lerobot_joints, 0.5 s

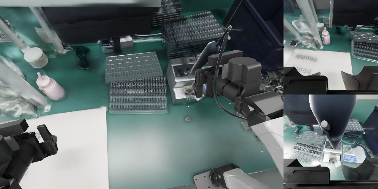R joints -1 71 72 -41 -1 1, 335 -330 245, 77 -5 -64, -9 -100 -2, 74. L joints 0 73 71 -40 1 0, 340 270 225, 74 -8 -67, -10 -100 0, 73. Camera 150 -13 788, 39 -14 -91, -35 -94 0
{"right_j1.pos": -0.8, "right_j2.pos": 70.9, "right_j3.pos": 72.4, "right_j4.pos": -41.3, "right_j5.pos": -1.1, "right_j6.pos": 0.6, "right_grip.pos": 100, "left_j1.pos": -0.1, "left_j2.pos": 73.2, "left_j3.pos": 71.5, "left_j4.pos": -40.4, "left_j5.pos": 0.6, "left_j6.pos": 0.3, "left_grip.pos": 99}

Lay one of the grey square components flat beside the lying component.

{"right_j1.pos": -0.8, "right_j2.pos": 70.9, "right_j3.pos": 72.4, "right_j4.pos": -41.3, "right_j5.pos": -1.1, "right_j6.pos": 0.6, "right_grip.pos": 100, "left_j1.pos": -6.8, "left_j2.pos": 79.4, "left_j3.pos": 73.6, "left_j4.pos": -37.8, "left_j5.pos": -3.2, "left_j6.pos": -2.9, "left_grip.pos": 16}
